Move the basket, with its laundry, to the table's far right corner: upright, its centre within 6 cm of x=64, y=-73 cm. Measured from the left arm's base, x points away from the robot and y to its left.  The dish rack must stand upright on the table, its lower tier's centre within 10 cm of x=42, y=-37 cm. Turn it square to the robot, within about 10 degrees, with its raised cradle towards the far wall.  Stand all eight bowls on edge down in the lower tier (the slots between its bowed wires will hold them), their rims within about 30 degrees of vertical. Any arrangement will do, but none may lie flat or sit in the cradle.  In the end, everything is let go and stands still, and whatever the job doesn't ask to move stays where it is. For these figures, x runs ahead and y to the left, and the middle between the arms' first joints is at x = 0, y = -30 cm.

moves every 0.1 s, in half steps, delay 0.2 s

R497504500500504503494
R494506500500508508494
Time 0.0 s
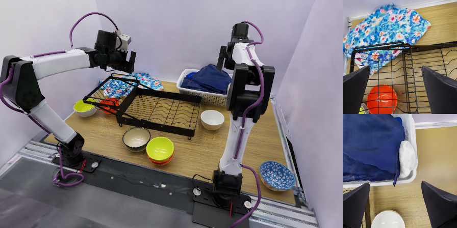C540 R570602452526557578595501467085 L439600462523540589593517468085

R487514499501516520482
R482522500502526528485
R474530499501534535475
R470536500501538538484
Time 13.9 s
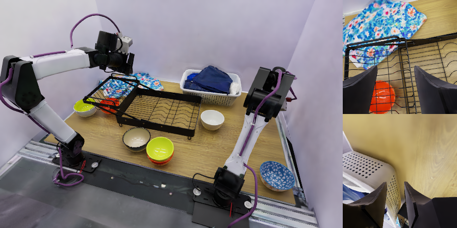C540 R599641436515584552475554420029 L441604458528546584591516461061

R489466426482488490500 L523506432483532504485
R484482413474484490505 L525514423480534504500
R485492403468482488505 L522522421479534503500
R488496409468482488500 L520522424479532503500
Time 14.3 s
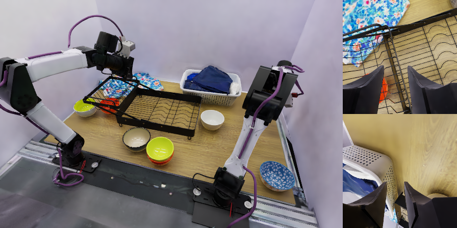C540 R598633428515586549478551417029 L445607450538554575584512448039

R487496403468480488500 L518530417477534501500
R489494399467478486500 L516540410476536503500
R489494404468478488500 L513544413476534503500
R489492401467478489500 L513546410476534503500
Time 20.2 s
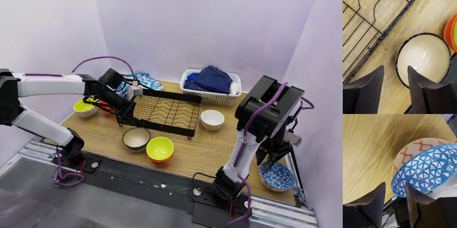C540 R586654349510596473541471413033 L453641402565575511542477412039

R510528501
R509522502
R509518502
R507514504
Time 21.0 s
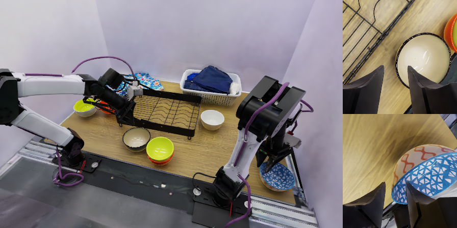C540 R587656349511596473541471413033 L453641402565575511542477412039

hold
hold
hold
hold
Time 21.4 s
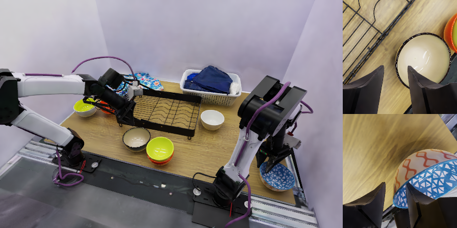C540 R588658349511596473541471413033 L453641402565575511542477412039

hold
R499498499499500501466
R499498499500500500466
R499498499500500500477
R499500501500500500493
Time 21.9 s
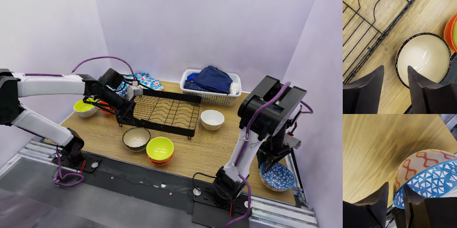C540 R588658349511596473541471414015 L453641402565575511542477412039

R499500501500500500493
R499500501500500500492
R499486501
R499474501
R499442501
R500410503
R501388511505500497492
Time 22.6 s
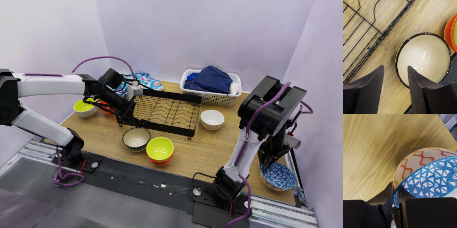C540 R587657348510596472541471414008 L453641402565575512542477412039

R498382520510500495492
R471388538520502496492
R448396555528506501492
R427398582540508501492
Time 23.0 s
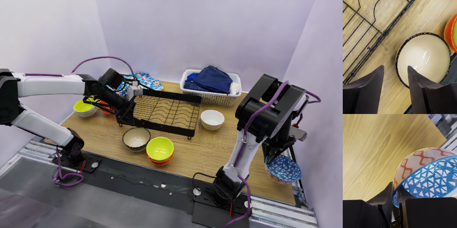C540 R589646350512596474541472413008 L453641402565575511542477412039

R419394600548512500492
R416394610555516498492
R413398613558518501492
R421412604555518501492
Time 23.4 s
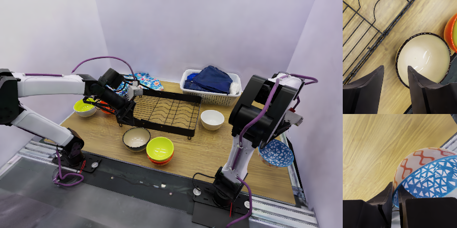C540 R580633361512599489541485410008 L453641402565575511542477412039

R428422596551518503492
R440430588548518503492
R443434591548518500492
R448432598552516498492
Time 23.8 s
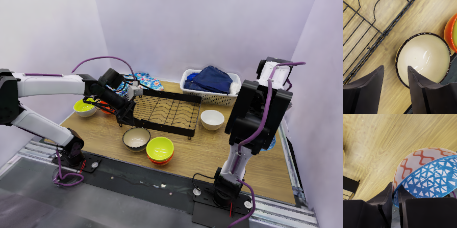C540 R569624374512599508536503407008 L453641402565575511542477412039

R451430601555514495492
R452428605558514495492
R452428608559516497492
R455430605559514497492
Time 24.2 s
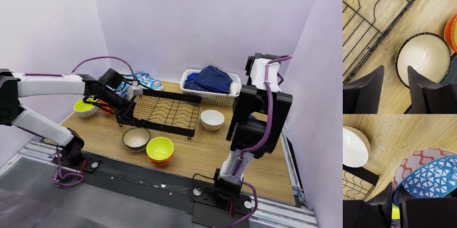C540 R560620383512597521532516407008 L453641402565575511542477412039

R455434605559516497492
R456436606559516497492
R457444599556516497492
R456446603558516498492
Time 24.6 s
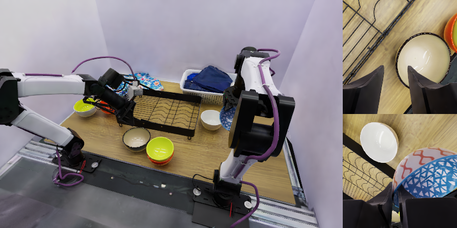C540 R552616395515591539530533410008 L453641402565575511542477412039

R456444606559516499492
R459440603559516499492
R458436607562516499492
R455436610565516499492
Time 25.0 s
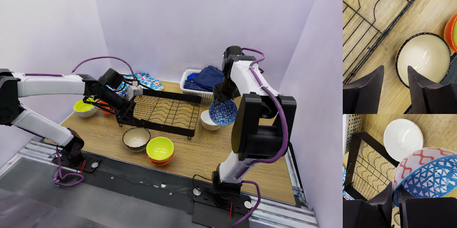C540 R544615405517584552527546416008 L453641402565575511542477412039

R458438607562514499492
R455440610564514501492
R454442615565516502492
R455444610562516502492
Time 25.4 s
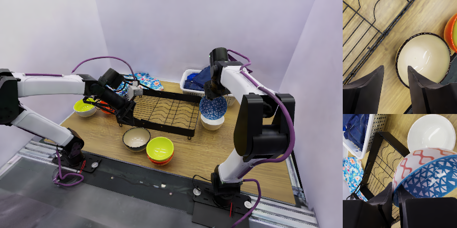C540 R537614415521573565526560424008 L453641402565575511542477412039

R451446612564514503492
R450440613568514505492
R455438607568514505492
R450438608570514506492
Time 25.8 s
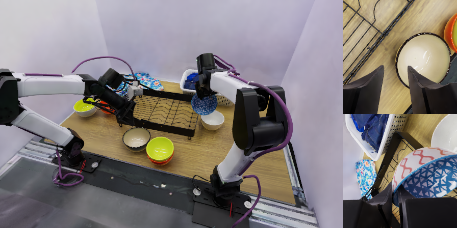C540 R530617427525562575525570434008 L453641402565575511542477412039

R450434608571514507492
R452430602570514509492
R455438596567512509492
R461440586563512511492
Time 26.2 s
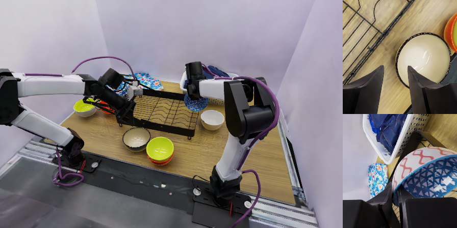C540 R522621439529548583525580446008 L453641402565575511542477412039

R466440577560510511492
R476432557550508510492
R484434542543504509492
R490436532539504508492
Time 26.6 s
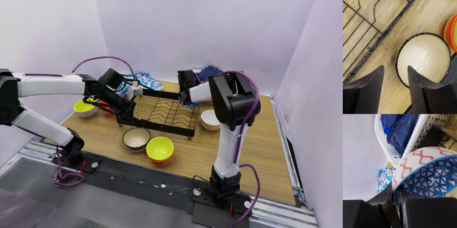C540 R517626449532535588524587457008 L453641402565575511542477412039

R493446529534502507492
R493460526529502507492
R493464523526500507492
R491456522526500507492
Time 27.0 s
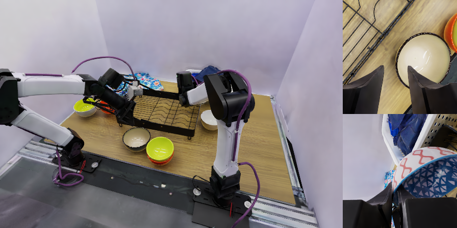C540 R517626452533529590522590463008 L453641402565575511542477412039

R490452520526500507492
R490452520526500507492
R493456520524500506492
R492452517524500506492
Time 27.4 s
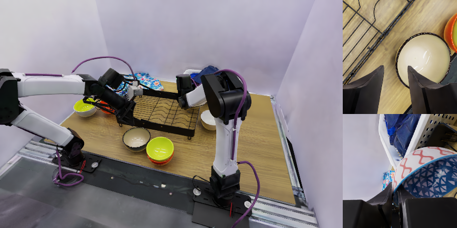C540 R517629453533529590522590463008 L453641402565575511542477412039

R494448516524500506492
R492444515524500506492
R492440515524500506493
R492442515523500504492
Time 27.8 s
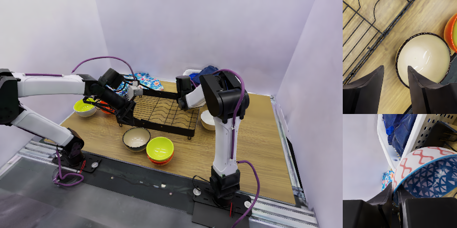C540 R516630454533528590522591464008 L453641402565575511542477412039

R494444513522500506492
R494446513522500506492
R495452512519500506492
R496458510516500503493
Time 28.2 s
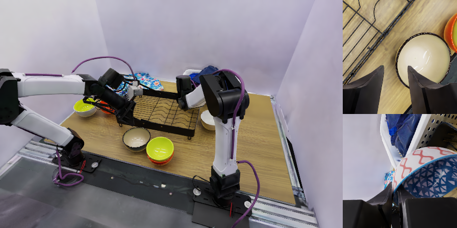C540 R516629455533526591522592466008 L453641402565575511542477412039

R496468507513500504492
R497474506509498502492
R497482503
R499490501
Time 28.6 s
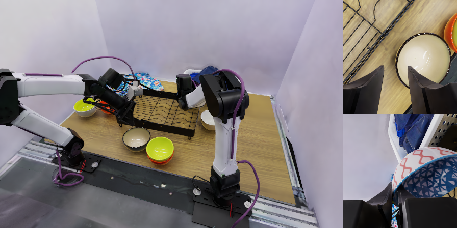C540 R516625456533521592520594472008 L453641402565575511542477412039

R496492502
R496494502
R496494502
R496494502
R496494502
R497494500
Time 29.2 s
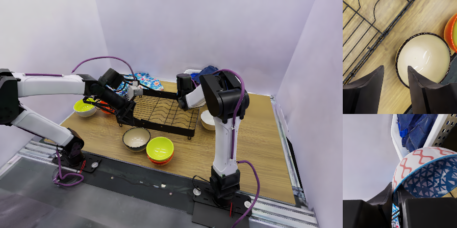C540 R516624456533520592520594473008 L453641402565575511542477412039

R497494500
R500494500
R500494500
R500494500
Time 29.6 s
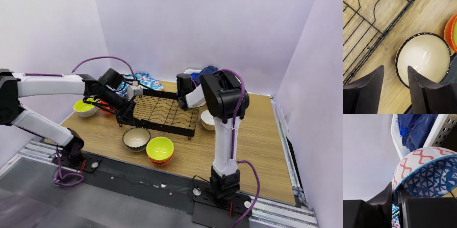C540 R516624456532520593520594473008 L453641402565575511542477412039

R500494500
R500494500
R501496499
hold
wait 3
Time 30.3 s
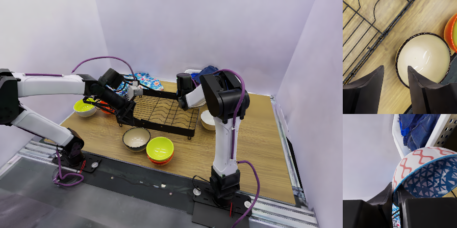C540 R515623456532519593520594474008 L453641402565575511542477412039

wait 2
R496492499511500502492 L504510498
R489482498523500504493 L507522495
R488484492531500504493 L509544492
R492498488534502504492 L514558491
R498516485534502504492 L517562496504498496500
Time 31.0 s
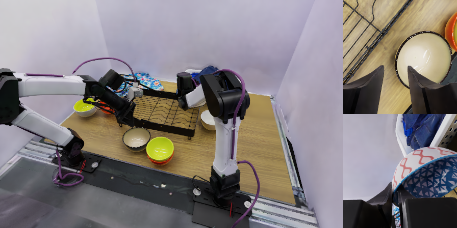C540 R515621456531516594519595478008 L452643400564576510542477412039

R499540483528502501492 L521558500507498493500
R499562483521502500492 L523540507509496490500
R498566485517502499492 L525524511508496488500
R499566489511502499492 L524502516508496488500
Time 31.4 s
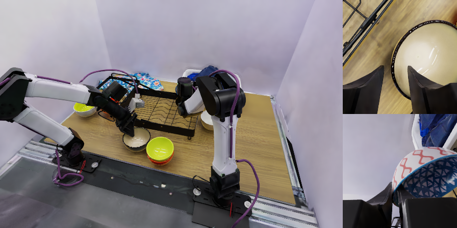C540 R514618455531500595517598494008 L452655397561579507542476412039

R502570491507502498492 L522492517508496488500
R505576491 L518490513508498491500
R505582491 L512492511505498494500
R502582486491500495492 L509492508504498496500
